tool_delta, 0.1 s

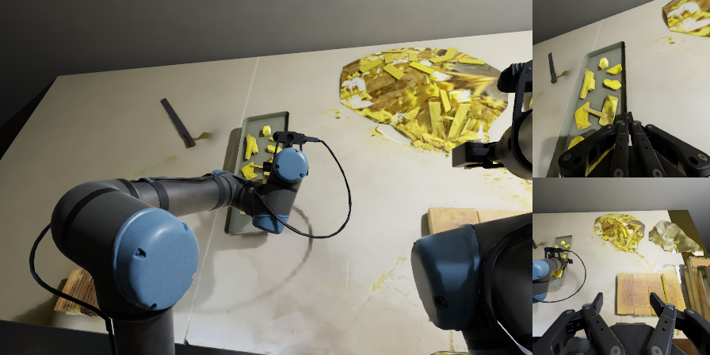R 238 508 343, 6 87 48, 99 2 -16, 88. L -153 874 667, -17 79 59, 96 27 -9, 4. Camera 937, -19 79 58, 97 23 0

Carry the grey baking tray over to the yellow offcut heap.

L493529520501499499496
